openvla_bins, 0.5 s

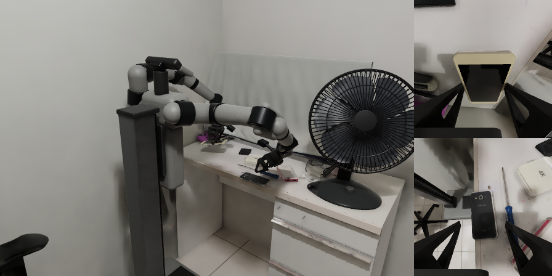R 266 146 1476, -51 59 63, 68 -18 71, 89. L 48 17 1792, -8 96 27, -34 23 -91, 78. Camera 715, 0 -94 -34

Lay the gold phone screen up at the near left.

130 137 128 121 122 108 255 119 136 136 139 125 137 192
